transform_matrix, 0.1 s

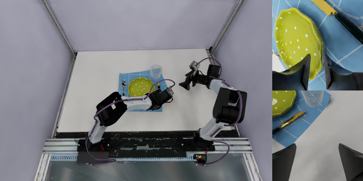R 405 -268 111, 54 75 -39, 81 -59 -2, 88. L 312 -48 46, 72 -8 -69, -63 -49 -60, 27. Camera -162 26 955, 50 3 -87, 0 -100 -3
right matrix: 0.240 0.807 0.540 0.405 0.302 -0.591 0.748 -0.268 0.922 -0.016 -0.386 0.111; gripper: 0.088
left matrix: 0.286 -0.628 0.724 0.312 -0.868 -0.491 -0.083 -0.048 0.407 -0.604 -0.685 0.046; gripper: 0.027

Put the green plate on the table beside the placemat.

right matrix: 0.240 0.807 0.540 0.405 0.303 -0.590 0.748 -0.268 0.922 -0.016 -0.387 0.111; gripper: 0.089
left matrix: 0.291 -0.646 0.706 0.310 -0.872 -0.483 -0.082 -0.043 0.394 -0.591 -0.704 0.029; gripper: 0.026
